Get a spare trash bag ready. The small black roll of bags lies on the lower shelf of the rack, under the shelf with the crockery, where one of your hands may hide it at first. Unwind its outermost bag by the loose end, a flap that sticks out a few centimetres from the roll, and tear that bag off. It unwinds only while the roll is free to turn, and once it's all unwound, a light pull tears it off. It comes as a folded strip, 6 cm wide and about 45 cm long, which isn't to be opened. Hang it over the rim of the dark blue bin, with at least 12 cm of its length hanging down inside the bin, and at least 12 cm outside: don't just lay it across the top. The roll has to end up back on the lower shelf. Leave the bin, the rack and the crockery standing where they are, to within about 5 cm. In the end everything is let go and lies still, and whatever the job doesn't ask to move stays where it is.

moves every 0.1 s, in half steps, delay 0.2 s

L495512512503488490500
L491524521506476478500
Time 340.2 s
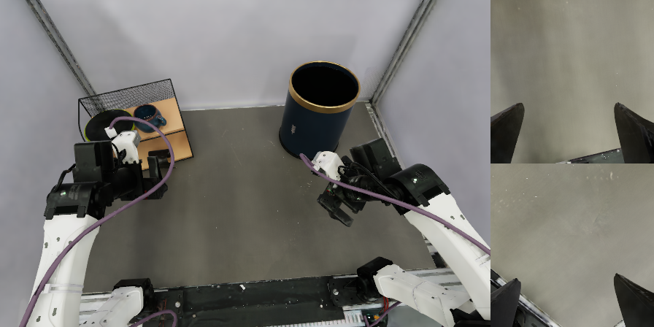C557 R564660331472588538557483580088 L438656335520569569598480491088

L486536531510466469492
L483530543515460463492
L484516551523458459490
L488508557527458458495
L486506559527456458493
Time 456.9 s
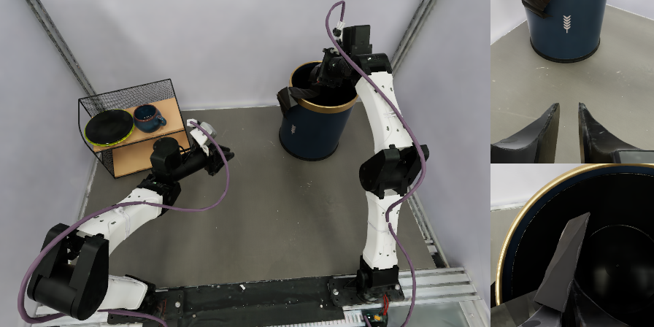C557 R557637424473559576595531510003 L489659366583504556556496418020

R446376496554492474498
R444376492556494472498
R443366490558496472498
R445368488556500480498
R449378486549502485498
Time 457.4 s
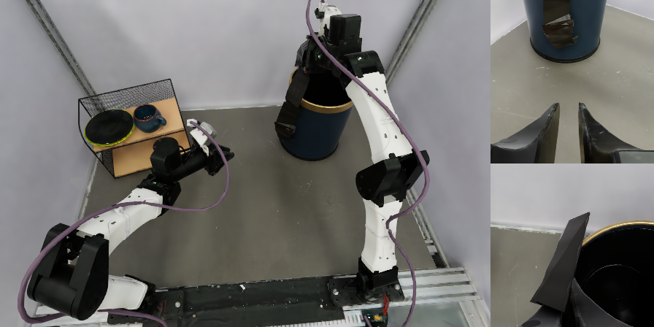C557 R545624424472543586596514524003 L489659366583504556556496418020

R451404487540504495498
R451424487534506498498
R455448489530506502498
R459470489524506504498
R475490490520506503498
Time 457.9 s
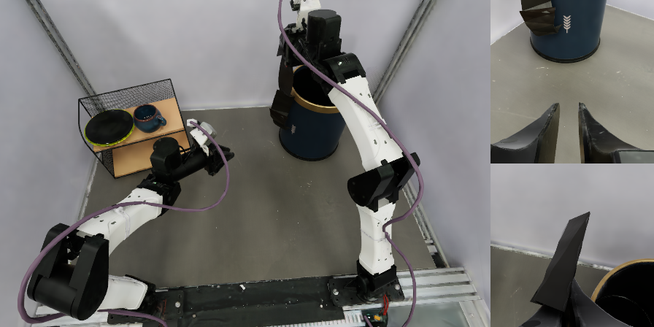C557 R531614422472528592596502529003 L489659366583504556556496418020

R488494493518506503498
R506502494518506503498
R516502495518506505498
R532498498518504505498
R546488501516504505498
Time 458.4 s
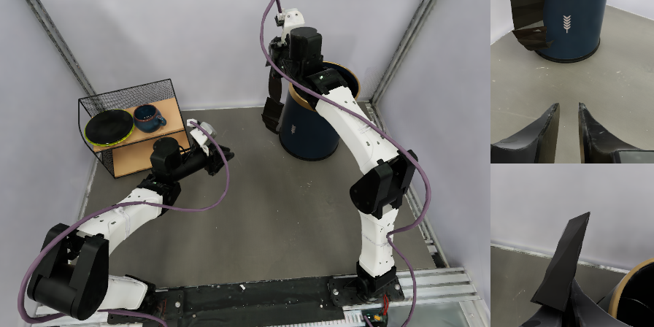C557 R525625421473527593596499528003 L489659366583504556556496418020

R564474506516502505498
R581468512512502505498
R587470512503502510498
R582478508493502516498
R570492501480504523498
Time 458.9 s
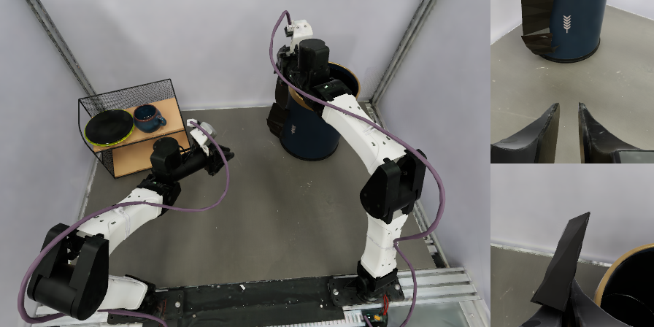C557 R536629424476526594597500524003 L489659366583504556556496418020

R561504494470506530498
R551508493468508532498
R540528495464510530498
R530554498462508523498
R520568501463506519498
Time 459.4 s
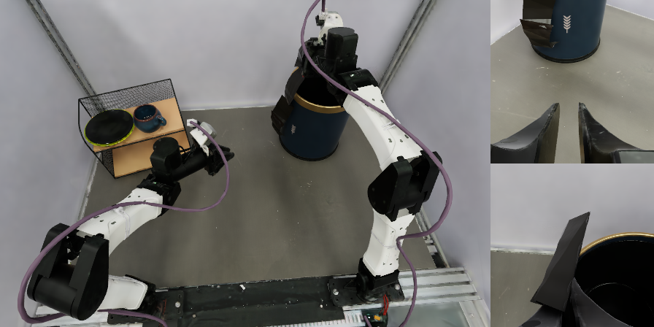C557 R549625424478533592597517517003 L489659366583504556556496418020

R516568499467506516498
R514552499473504512498
R514536499479504511498
R514524501485504511498
R516524503485504509498
